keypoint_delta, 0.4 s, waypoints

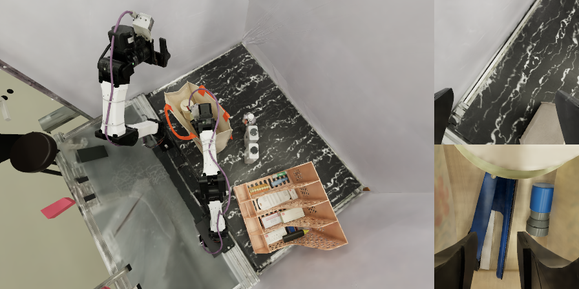R -65 957 323, -24 91 33, 83 1 56, 36. L -236 641 558, 35 43 83, 92 0 -38, 91. Camera 1044, 0 97 25, 100 0 0

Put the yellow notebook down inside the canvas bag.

R517405482466459551459462546 L500500500500500500500500500
